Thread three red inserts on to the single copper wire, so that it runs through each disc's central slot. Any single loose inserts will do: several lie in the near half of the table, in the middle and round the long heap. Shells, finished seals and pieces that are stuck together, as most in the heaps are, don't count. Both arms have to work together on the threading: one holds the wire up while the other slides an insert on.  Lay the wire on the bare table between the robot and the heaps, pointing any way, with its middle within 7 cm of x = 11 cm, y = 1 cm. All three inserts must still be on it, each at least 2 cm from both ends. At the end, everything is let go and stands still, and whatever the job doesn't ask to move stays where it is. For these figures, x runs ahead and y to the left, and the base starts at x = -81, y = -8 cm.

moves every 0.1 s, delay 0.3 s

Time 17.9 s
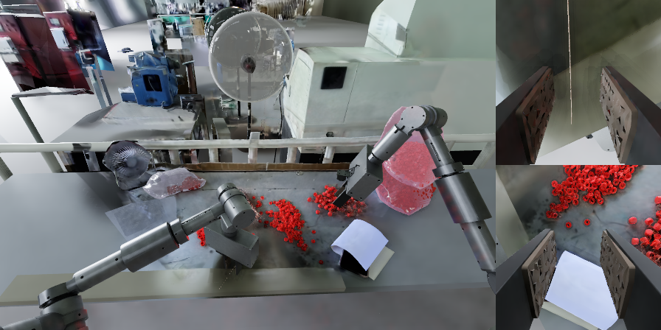C535 R570629380469594512539501592030e624611304 L489672350500600501587500450030e416615300 E500536

L497503499
L498503499
L499504499
L500504500
L500504500
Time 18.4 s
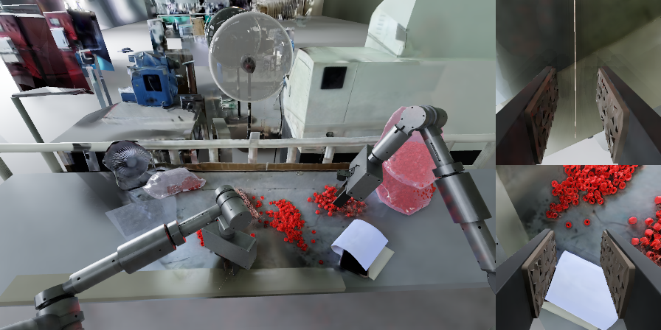C535 R570629380469594512539501592030e624611304 L488673350501600500587499451025e415616299 E500536

L500504500
L500504500
L499504500
L499504499
L500504500
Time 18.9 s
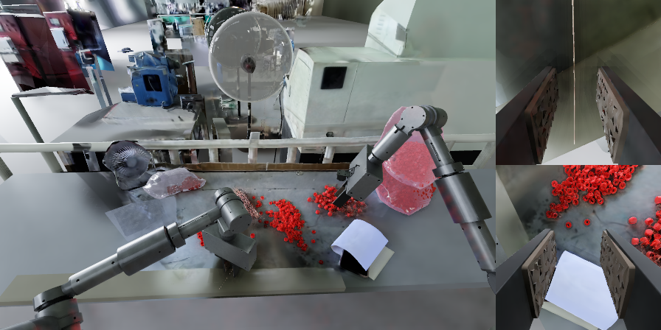C535 R570629380469594512539501592030e624611304 L489675350501600501587499450025e414616299 E500536

L500504500
L500500500
L500500500
L499501499
L500499499
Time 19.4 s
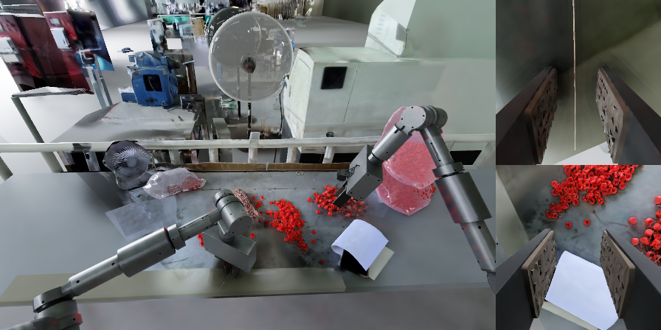C535 R569629380469594512539501592030e624611304 L488676350501600501587499450025e414617299 E500536

hold
L499500500500500500475
L500500500500500500475
L500500500500500500494
hold
hold
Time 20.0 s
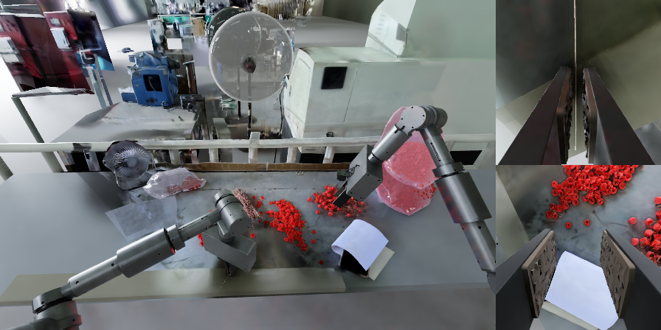C535 R570629380469594512539501592030e624611304 L488676350501600501587499450003e414617298 E500536

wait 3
L502493501
L503486503500501499500
L506487506503507495500
L508492508505512492500
L506495508505512491500
L505496507505512491500
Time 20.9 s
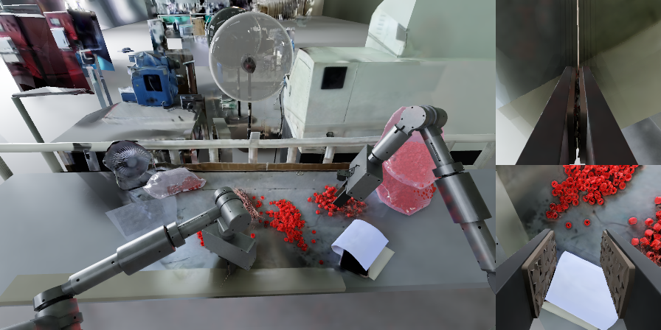C535 R570629380469594512539501592030e624611304 L490672351504600503584498446000e413617299 E500536

L505496506506513491500
L505496506506513490500
L505497506505513490500
L505497506505513491500
L505496507505513491500
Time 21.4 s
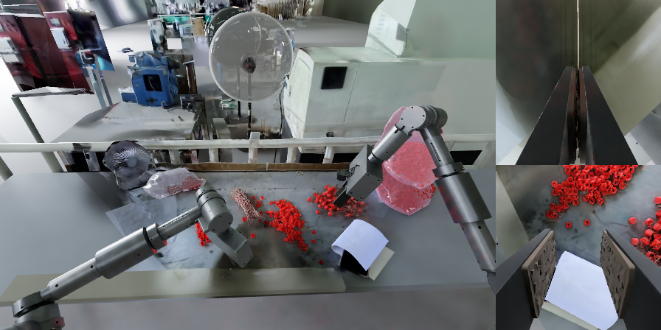C535 R570629380469594512539501592030e624611304 L493670355524597510567492426000e404618297 E500536

L505496507505513491500
L505495506505512490500
L505495506505512490500
L505496506505513491500
L506496506506513491500
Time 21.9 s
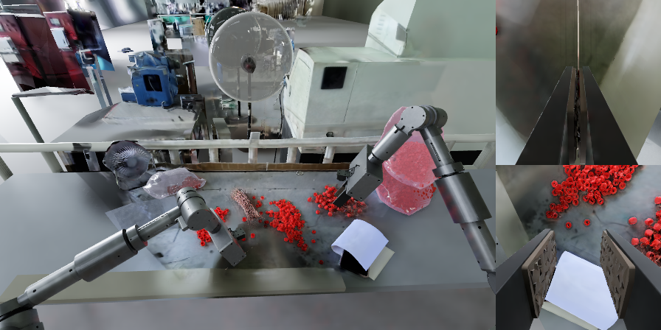C535 R570629380469594512539501592030e624611304 L497668358541590511546490412000e396619295 E500536

L506495507506512490500
L505496506505512490500
L505496506504512491500
L505496506504511492500
L503496504503507495500
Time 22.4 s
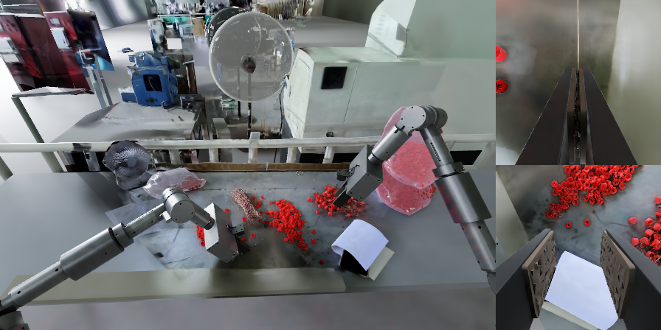C535 R570629380469594512539501592030e624611304 L501664362562578507517496402000e390619294 E500536

L503497503501504497500
L504497504501503498500
L504496504501503498500
L503496504501503498500
L503497504501502498500
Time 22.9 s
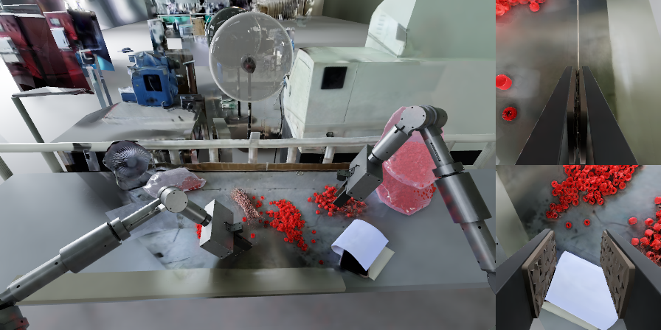C535 R570629380469594512539501592030e624611304 L502663364569572502504499400000e389618296 E500536

L502498502
hold
hold
hold
R496506501499500500500e498500501
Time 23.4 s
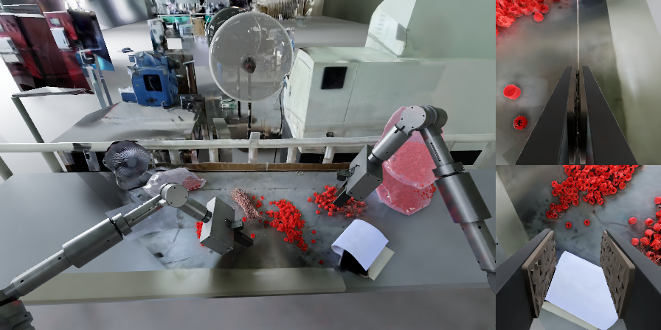C535 R570629380469594512539501592030e624611305 L503662365571571501500500400000e389618298 E500536

R487522505497499497500e495498505
R479541509494498494500e491495510
R478555511493498491500e487493514
R483564511493499487500e486492516
R492565511495500485500e486491516
R502558511497500486500e487491514
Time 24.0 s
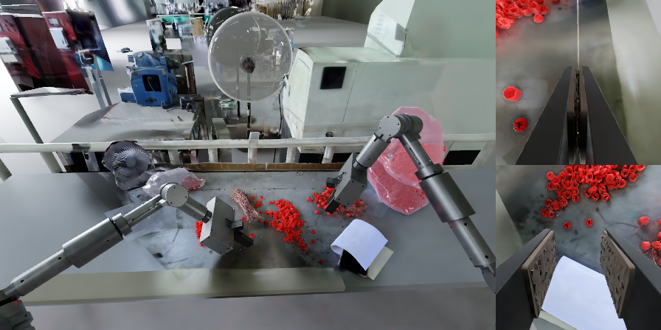C535 R564645383477597505538505592030e621609308 L503662365571571501500500400000e389618297 E500536

R509545509498500488500e490493511
R508525507499500492500e494495507
R503508503e498498503
hold
hold
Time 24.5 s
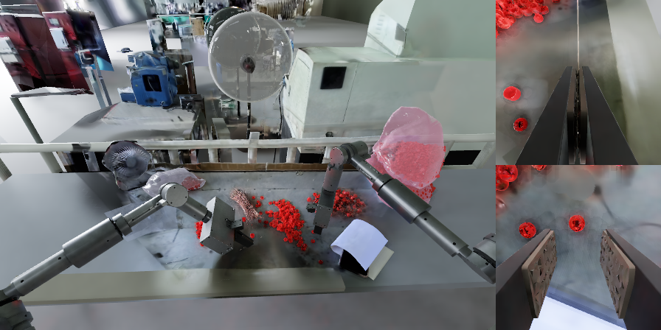C535 R565672388501600498539501592030e616605314 L503662365571571501500500400000e389618297 E500536

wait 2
R498501500
R497502500
R497502500
R497502500
R497503500
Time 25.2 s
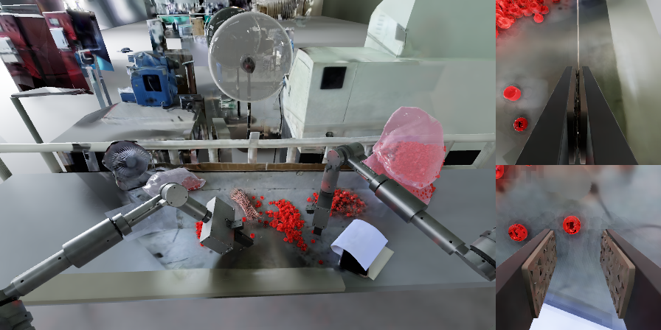C535 R564673388501600498539501592030e614605315 L503662365571571501500500400000e389618297 E500536

R497503500
R497502500500500500495
R497502500500500500495
R497503500
R498503500e495504496
